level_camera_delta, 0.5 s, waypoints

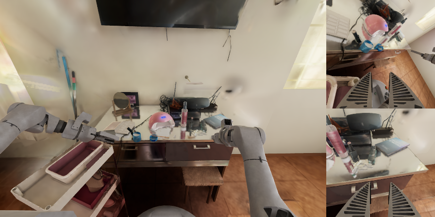R 348 550 670, 13 65 75, 99 0 -17, 49. L -271 481 572, 71 60 36, 70 -61 -37, 47. Base. Camera 626, 0 45 89, 100 0 0

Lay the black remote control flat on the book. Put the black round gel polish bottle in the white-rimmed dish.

R500500500500500500501 L500500500500500500501 B524502500
